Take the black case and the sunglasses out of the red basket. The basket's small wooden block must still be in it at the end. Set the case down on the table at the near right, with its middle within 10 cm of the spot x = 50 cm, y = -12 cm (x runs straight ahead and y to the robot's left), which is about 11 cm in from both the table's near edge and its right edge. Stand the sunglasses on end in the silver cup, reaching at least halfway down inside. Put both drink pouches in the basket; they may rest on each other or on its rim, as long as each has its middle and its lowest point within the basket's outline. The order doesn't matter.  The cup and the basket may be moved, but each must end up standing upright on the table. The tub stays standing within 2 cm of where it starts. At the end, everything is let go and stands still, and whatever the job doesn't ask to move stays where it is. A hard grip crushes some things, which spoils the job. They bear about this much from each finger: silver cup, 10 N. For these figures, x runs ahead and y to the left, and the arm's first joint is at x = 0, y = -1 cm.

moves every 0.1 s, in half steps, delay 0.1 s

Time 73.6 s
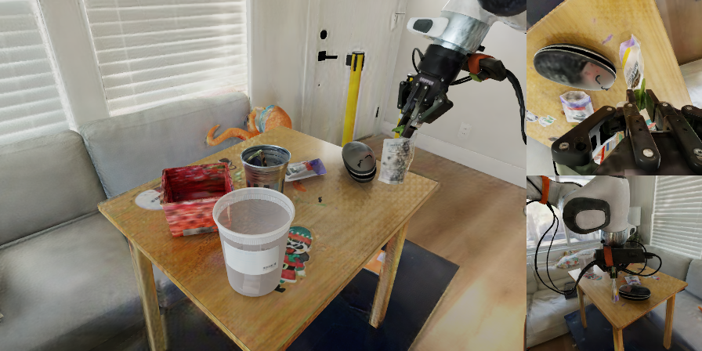C532 R571570409467594492523499403019e669498321

R488410385491548499490
R472426403494550498490
R459442424494550498490
R461462449494542498490
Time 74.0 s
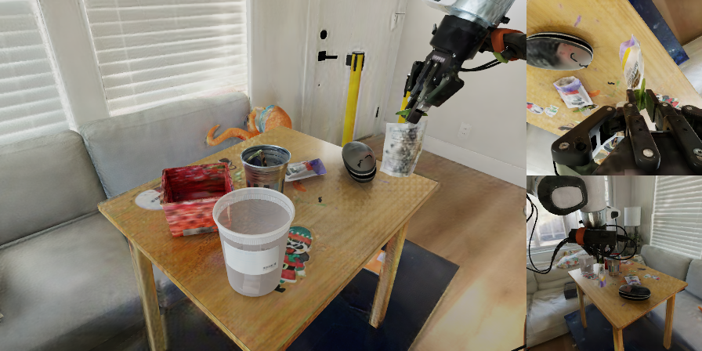C532 R565557394465594497501497400019e674500314

R450470467494542498490
R435466482493544500490
R434466488494540501490
R421464494494540501490
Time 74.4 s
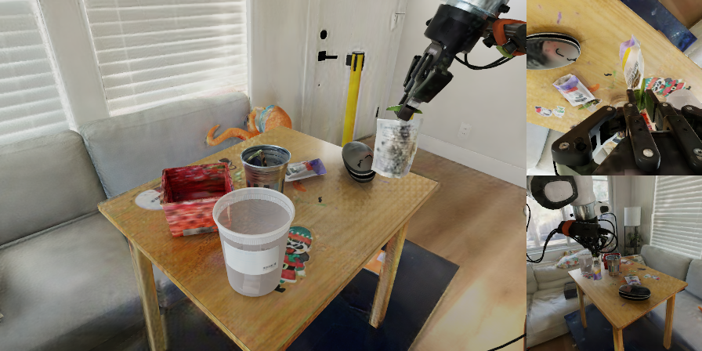C532 R557554389466594502482495402019e672500311

R413464499494542501490
R416466501494540501490
R411466505494542501490
R406466509494542501490
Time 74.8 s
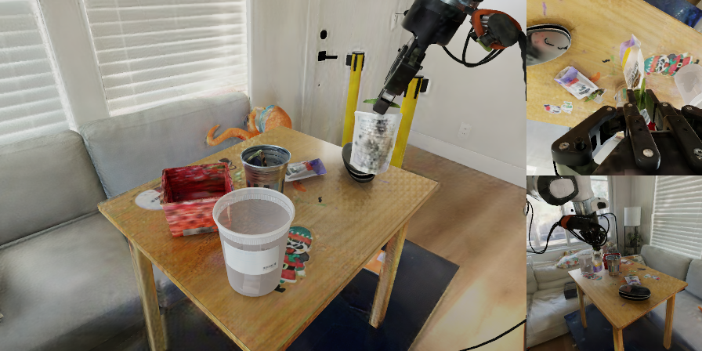C532 R546551387466594506464493407018e666498313

R414468511496540500490
R410468514497540498490
R406466516497542498490
R409466515498540499490
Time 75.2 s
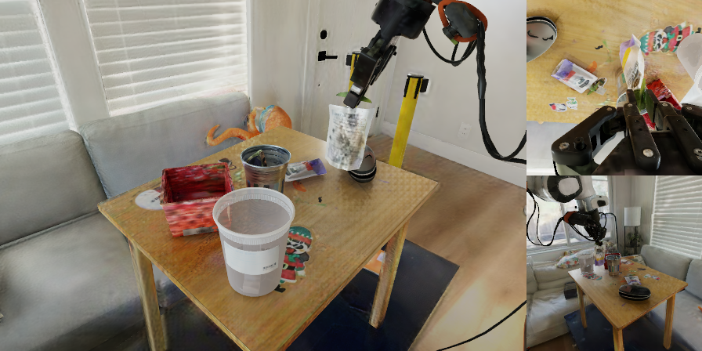C532 R533548387467594510448491415018e657496317

R406466516498542499490
R405464515498544499490
R410466514498542499490
R409466513497542498490
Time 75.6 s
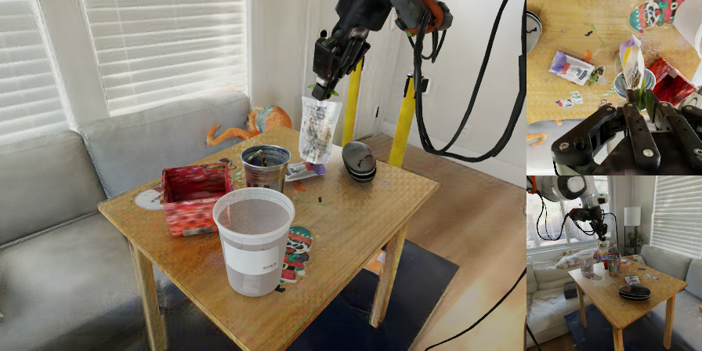C532 R520545388469594516433490427018e647496323

R407468511497542498490
R414468511497540498490
R410472511497542498490
R405474510495544497490
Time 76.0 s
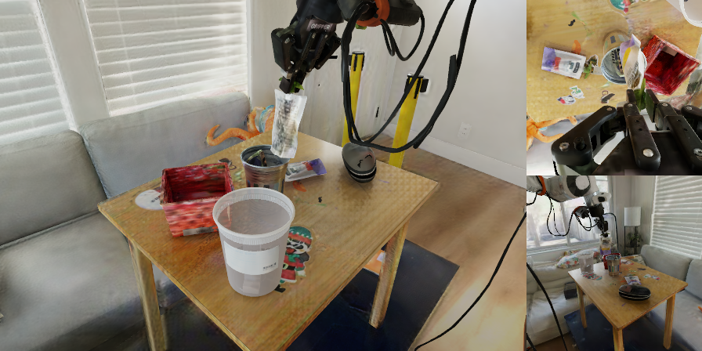C532 R507543389472594520421489440018e637498330

R406476509495542497490
R400486507497540498490
R397494508497540498490
R397500505498542499490
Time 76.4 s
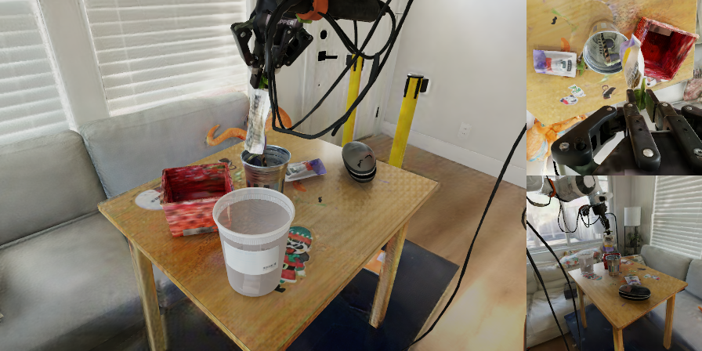C532 R495542390476594524411488456018e624502338

R407514504499536497490
R421522504499530497490
R437526505501524498490
R452520505502522497490
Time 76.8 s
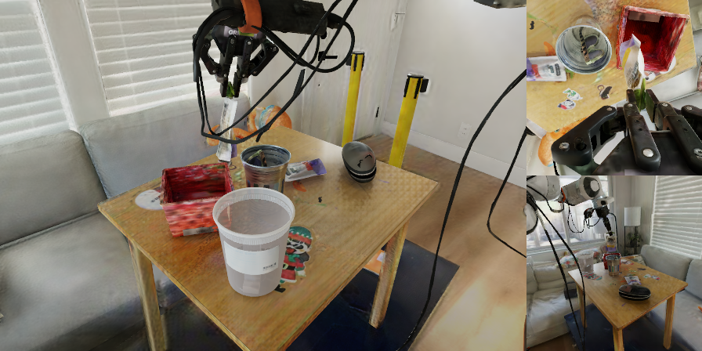C532 R483548391480595525406489468018e611509344

R466510502504518498490
R477504499504514498490
R487502499504512498490
R494500498505510496490
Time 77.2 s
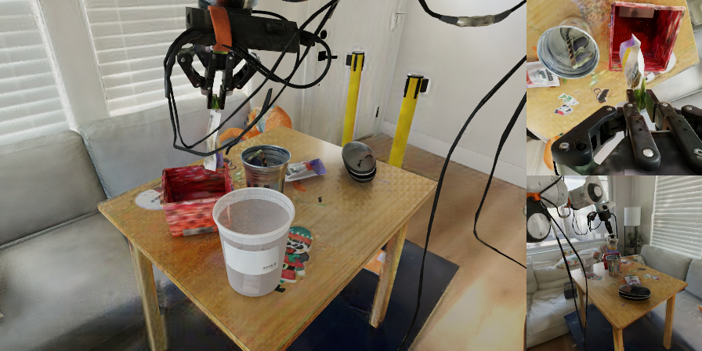C532 R478552391481595526404489473018e605514346

R497500498507508497490
R498502496507508497490
R498502496507508497490
R498500496506508499490
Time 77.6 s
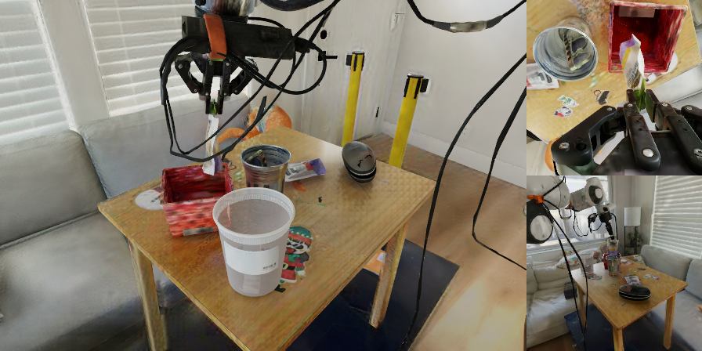C532 R477554392483595526404490474018e604515346

R500496496506508499490
R500492496506508499490
R500488496507506500490
R500488496507506500490
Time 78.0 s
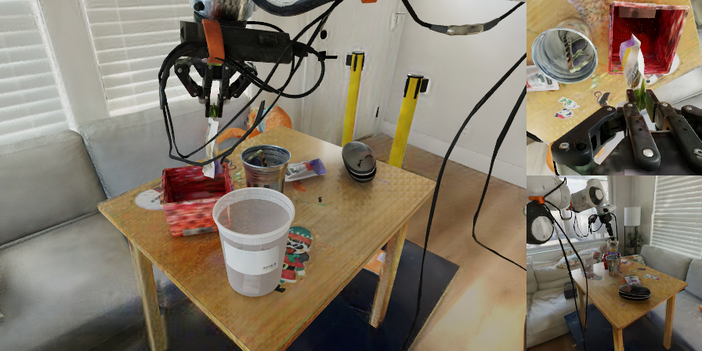C532 R477555392483595526404490474018e603515346

R500488496507506500490
R502488494506506499490
R502488497
R506490499
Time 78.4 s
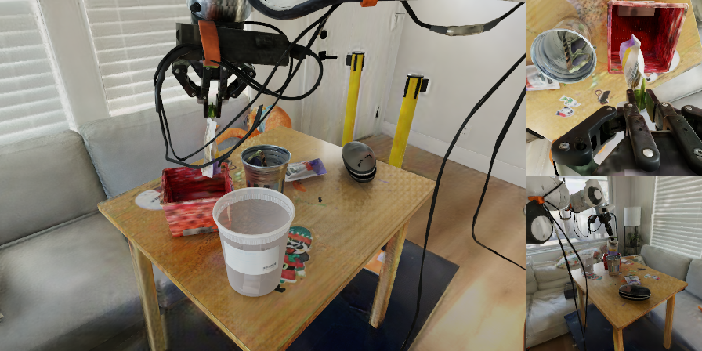C532 R476555391483594529403490476018e603515346

R506494502
R506498502
hold
hold
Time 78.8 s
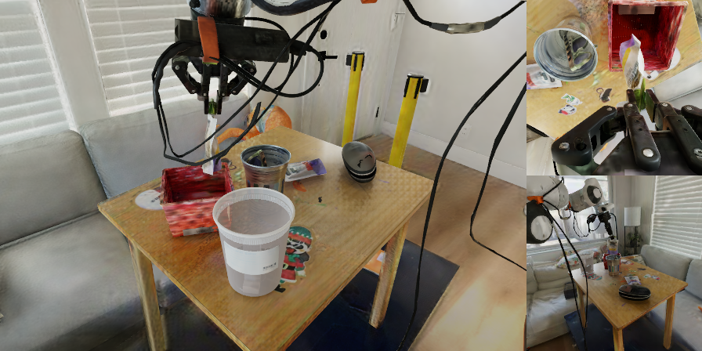C532 R477554391484594529403491477018e602515345

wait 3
R498526499
R498550499
R498576499
R496590502
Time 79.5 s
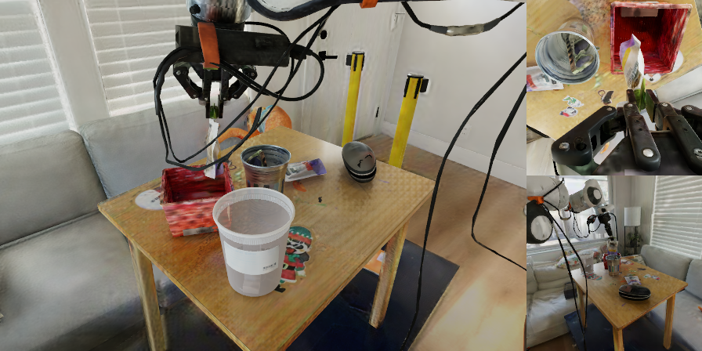C532 R477558391486595529403492477018e602515345

R500568504
R504560505
R505550503
R507536504
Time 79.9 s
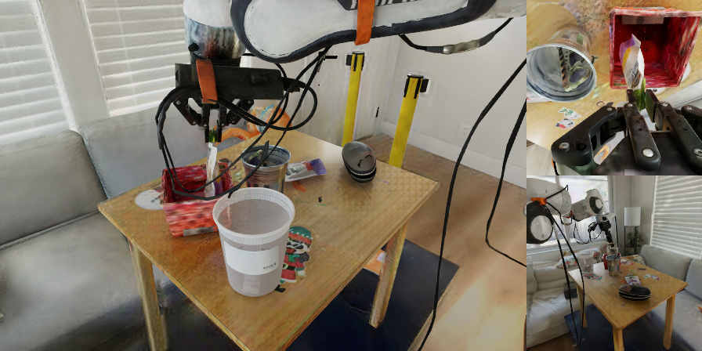C532 R476569391486595529403493477018e603515346

R508536503
R509532504
R509530504
R509526504
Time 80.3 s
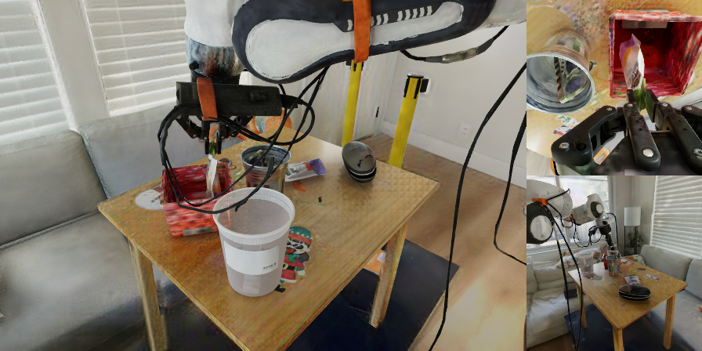C532 R476574391486595528403493477018e603515346

R509522504
R509520504
R509518504
R509518504
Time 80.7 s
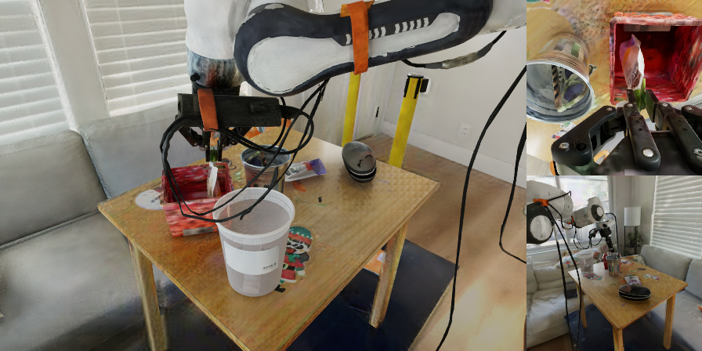C532 R476578391486595528403493477018e603515346

R509518504
R509512504
R509506504
R509502504
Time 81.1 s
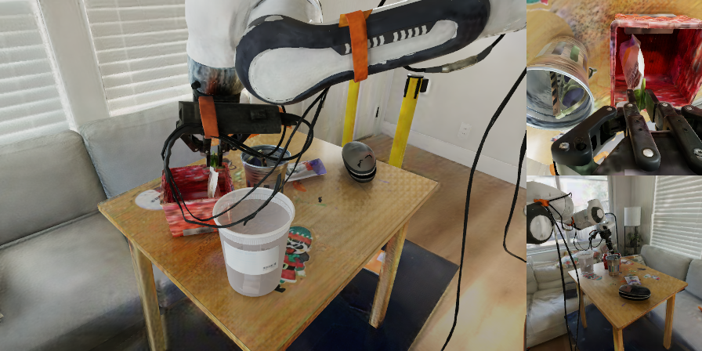C532 R476580391486595529403493477018e603515346

R508500505
R509500504
R509502501
R506502499
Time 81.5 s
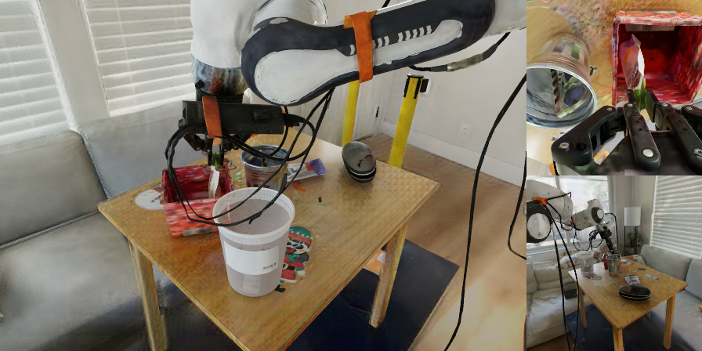C532 R477579392485594529403491477018e605514346

R502502497
R498502496
R497502498
R496500500
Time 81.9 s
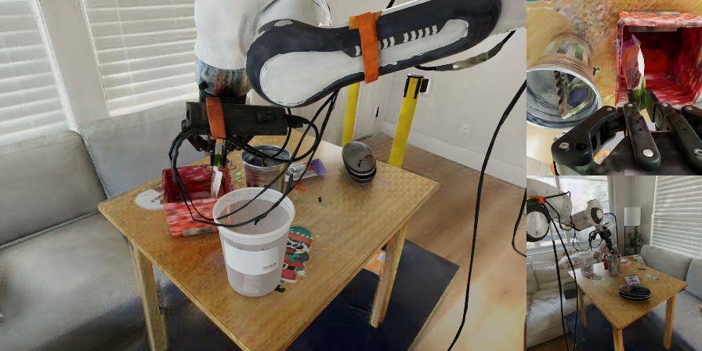C532 R478580391485594530403491477018e606513346

R496500500
R496500500
R496500500
R496500500
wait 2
R496500502500498500520
R496500502500498500520
R496500502500498500520
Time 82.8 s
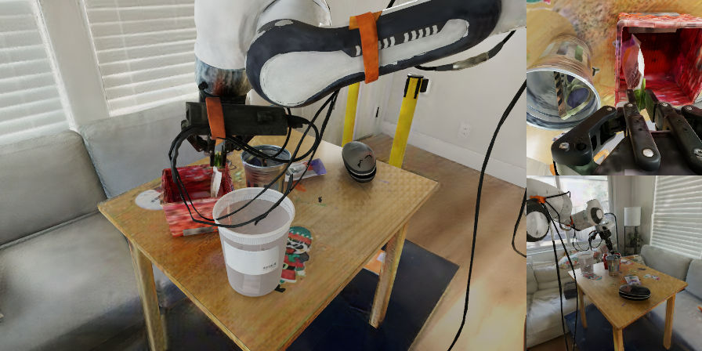C532 R478579391484594529403491477026e606513346

R497502501500498500512
R497504501
R497504501
R497504501
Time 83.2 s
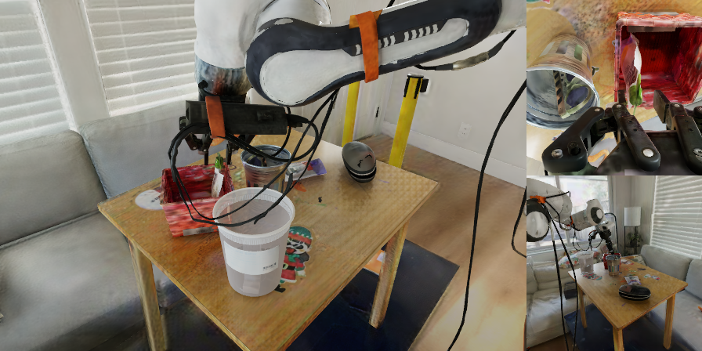C532 R477579391484594529403491477038e606513346

R497504501
hold
hold
hold
hold
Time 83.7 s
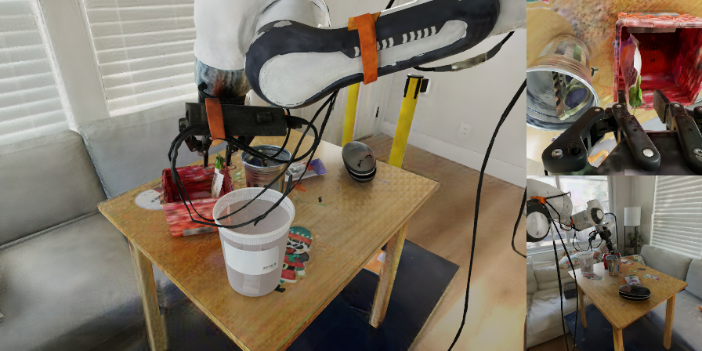C532 R477580391484594529403491476038e605513346

R502476497
R505454492
R516436494494508501500
R532428495491516499500
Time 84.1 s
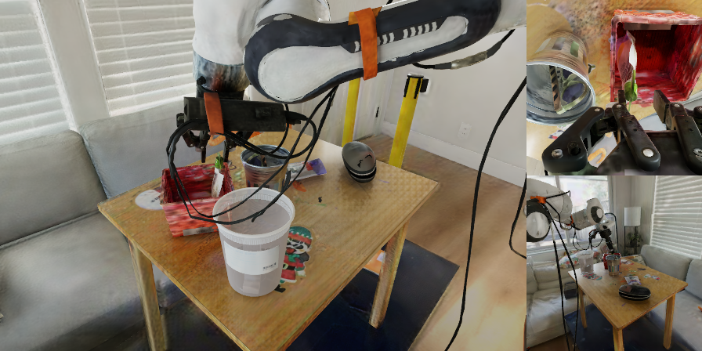C532 R476576391483594530404490476038e606513346

R547434504483528501500
R558444514476536504500
R564460522472544506500
R570470528471548505500
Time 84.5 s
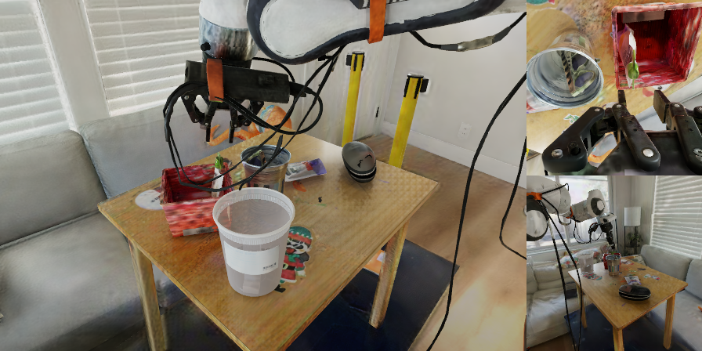C532 R481567394483596524402485489038e608512347

R574482529470552507500
R577490528471552508500
R581498529470552509500
R589506529472552510500
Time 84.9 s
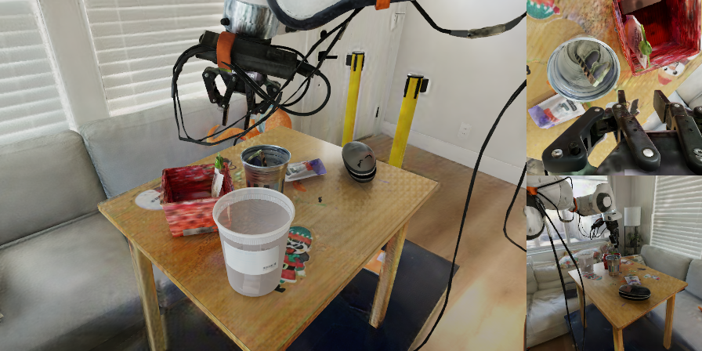C532 R488564402482597514403480514038e612510349

R592512531472552513500
R594516532474554514500
R596522531474554514500
R596526531474554514500
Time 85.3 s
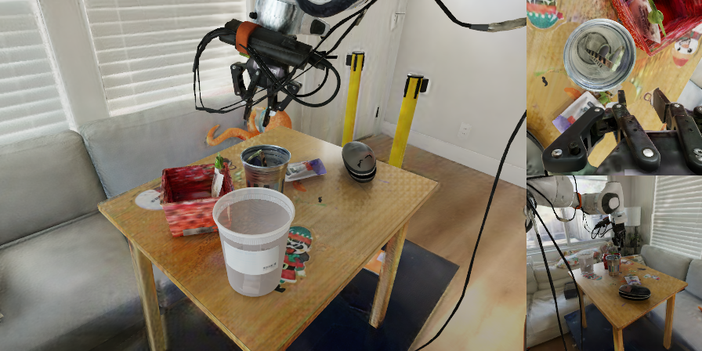C532 R498566410478597505411477539038e619506349

R596532531474554514500
R595536530474554514500
R593542529472554513500
R592544526471554512500
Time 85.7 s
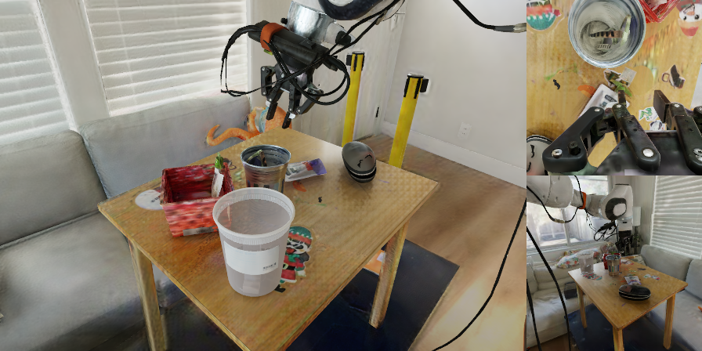C532 R509571419471596500424478561038e626503348

R590548527471554512500
R585550526469554511500
R565536511478542508500
R561536508477540506500
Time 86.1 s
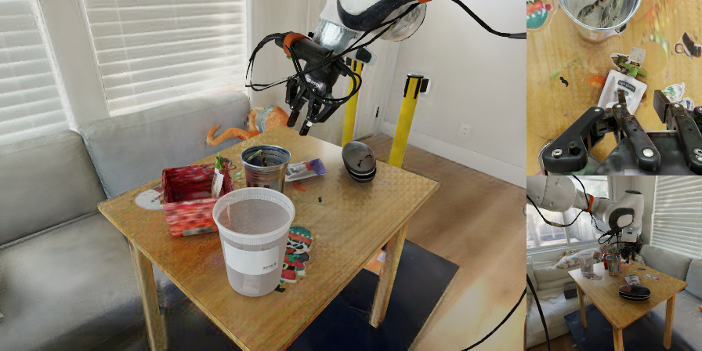C532 R520579426466594494440483578038e630502348

R558534506477540506500
R552530505478536508500
R552530508480534506500
R546526503481532504500
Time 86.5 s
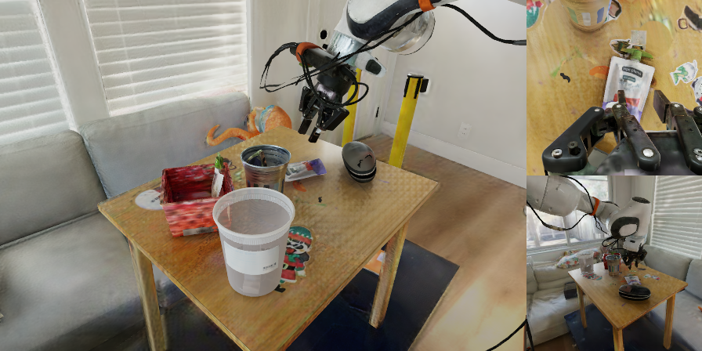C532 R526585430462592491452489587038e631502349

R539522502482530505500
R534518498485526505500
R530514498486524503500
R527512496488522504500
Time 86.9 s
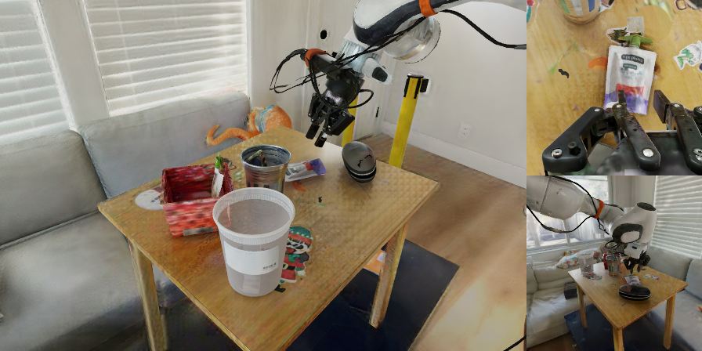C532 R530588432460591489460494591038e632502350

R525510495489520502500
R525510495489518502500
R524510496489518502500
R520510494489518502500
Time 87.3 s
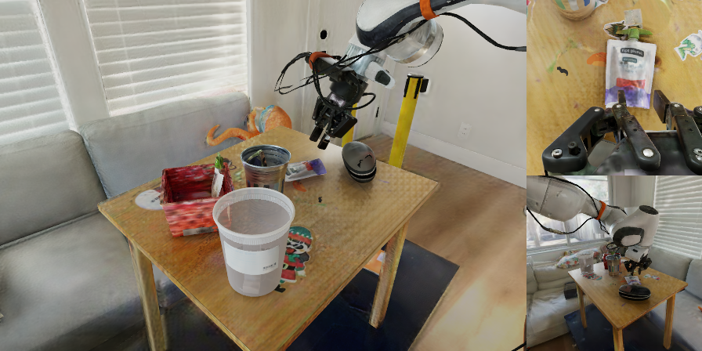C532 R532590433459590488464496593038e632502350

R516506494491516503500
R513504491492514502500
R511502490494512501500
R511500490494512501500
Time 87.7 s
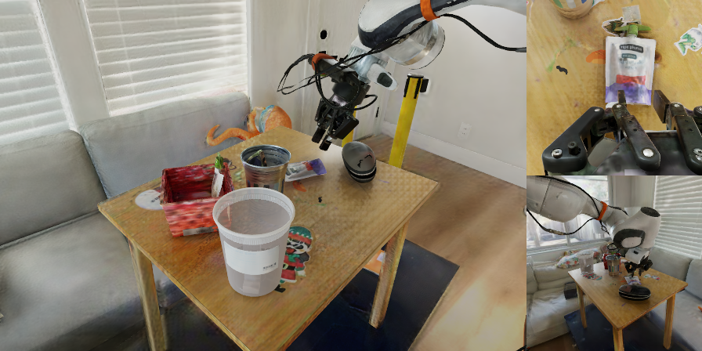C532 R533591433458590487466497594038e633502350

R511500490494510501500
R509500489494510501500
R511498490494508501500
R508496491497506501500
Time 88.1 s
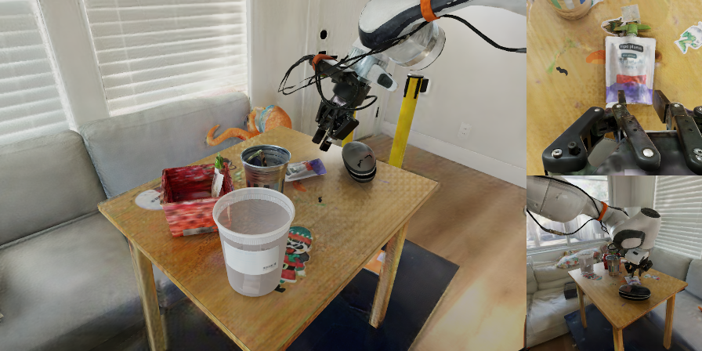C532 R533592433457590487469499595038e633502350

R505494492
R503496492
R499498494
hold
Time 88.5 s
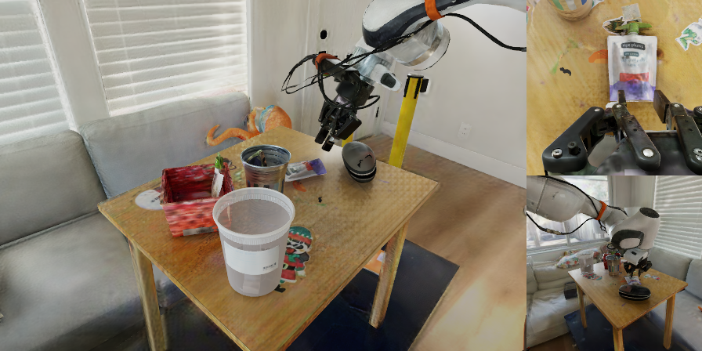C532 R534591432457589487471500596038e634501349

hold
hold
hold
hold
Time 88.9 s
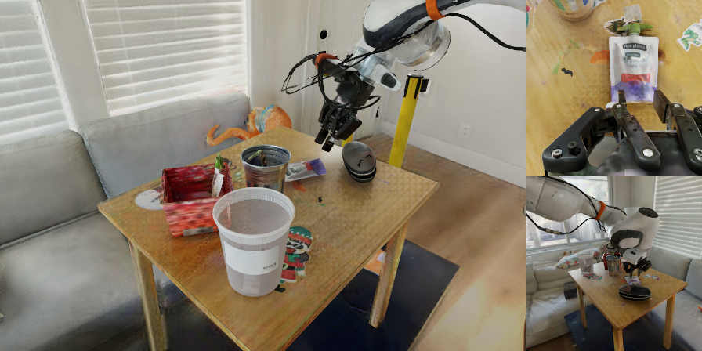C532 R534591432457589487471500596038e634501349

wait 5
R489520502500500500540
R480538501500500500540
R475550498500500500540
R472556496498500499534
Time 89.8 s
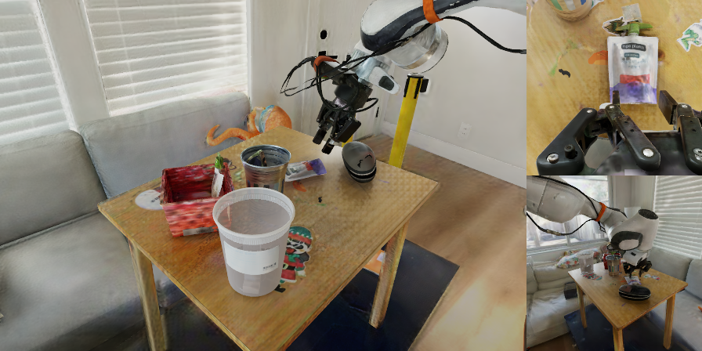C532 R532594432457590488471499596060e632502350

R474552495500500500525
R476546496499500502516
R483530496499500502507
R486524496
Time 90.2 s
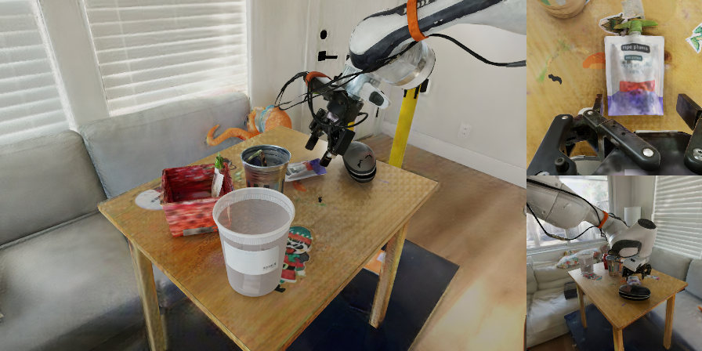C532 R529602431458590487472500596085e630504352

R486520496
R486520496
R487518494
R489518495
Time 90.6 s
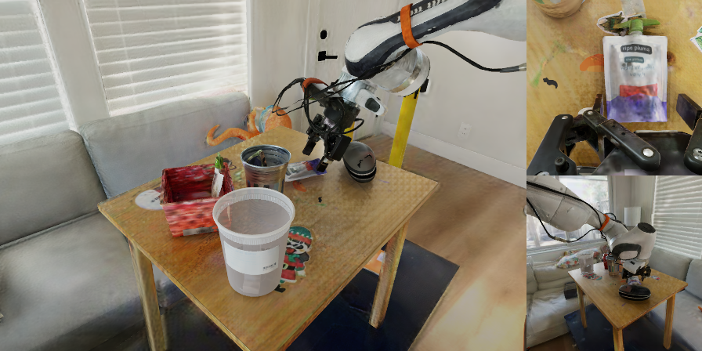C532 R528604431457590487472500596085e628504354

R489518495
R489518495
R489518495
R491512496
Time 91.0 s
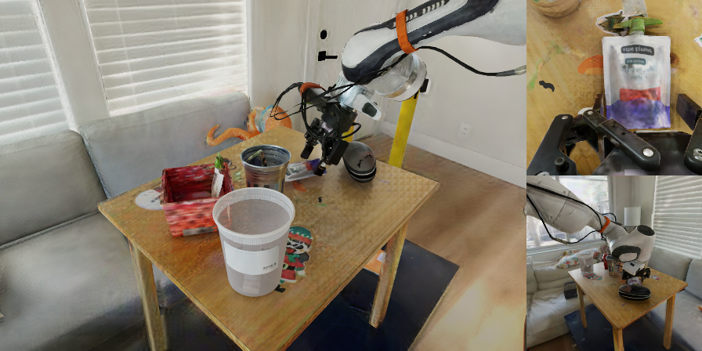C532 R527607431458590487472500596085e627505354

R493508496
R495502497
R495500497
R495500497
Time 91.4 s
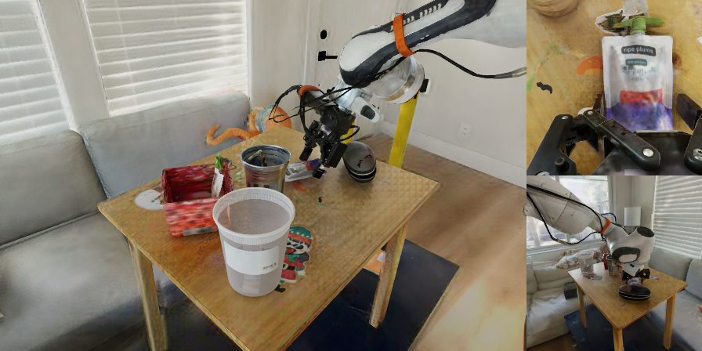C532 R526608430458590487472500596085e627505355

R495500497
hold
hold
hold
R503502502
